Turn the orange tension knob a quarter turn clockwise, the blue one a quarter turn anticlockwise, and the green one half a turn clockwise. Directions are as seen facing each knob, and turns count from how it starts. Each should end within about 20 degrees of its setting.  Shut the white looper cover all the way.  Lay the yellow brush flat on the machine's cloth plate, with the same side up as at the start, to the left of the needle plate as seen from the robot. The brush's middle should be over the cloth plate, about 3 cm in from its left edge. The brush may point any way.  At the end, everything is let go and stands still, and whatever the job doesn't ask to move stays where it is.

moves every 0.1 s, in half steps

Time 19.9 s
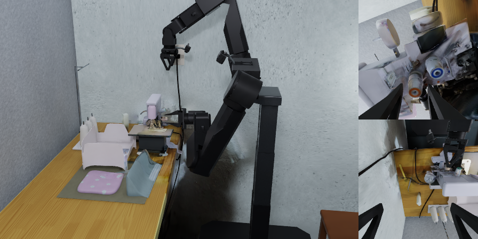C520 R486610747499600499484499401099e548517728 L482666714402507520500594465035e514683631

L559506499
L544528495506510499492e551528476
L532546485510512500492e551528448
L538576472505512491500
L529576467500512498492
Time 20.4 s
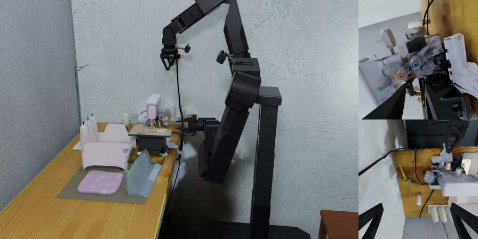C520 R486610747499600499484499401099e548517728 L494674712405507529499597475025e525689624

L526570474504512499491
L528580473504512497495e531508435
L519568481495508497500e530508457
L519572477495506495492
L521566481504510499492
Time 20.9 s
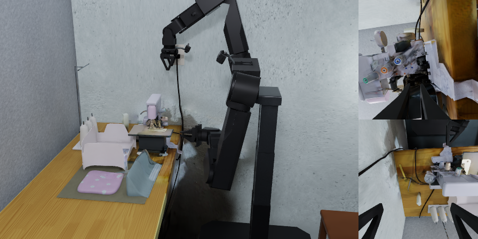C520 R486610747499600499484499401099e548517728 L499684709408505539499599485012e530690613

L526586470500512500500
L518578475493508497500
L517570477494508499500
L521566481504512499500
L528588471500512498500
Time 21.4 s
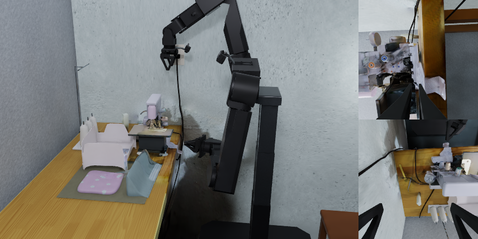C520 R486610747499600499484499401099e548517728 L505697705412503548500600494010e532689605

L518602471491506497490
L506596483490504500490e495498497
L483570493492502501500e479494507
L465550499490502502500
L438518503495500505500
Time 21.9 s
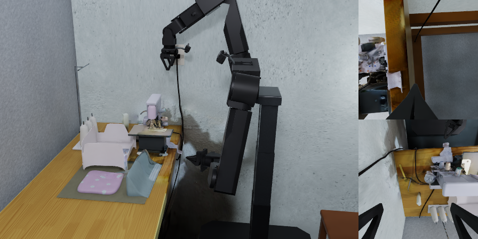C520 R486610747499600499484499401099e548517728 L505712703414507551502600491000e532689603

L430506509
L448496502497498505500
L469490499497498505500
L485472496
L487454496
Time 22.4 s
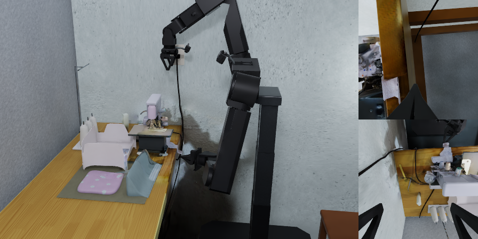C520 R486610747499600499484499401099e548517728 L500710705414507551502599489000e529688605

L491430495504494501500
L492428489504486501500
L493414491510480502500
L491410495512478502500e497502519
L492412503512478500500e503508532
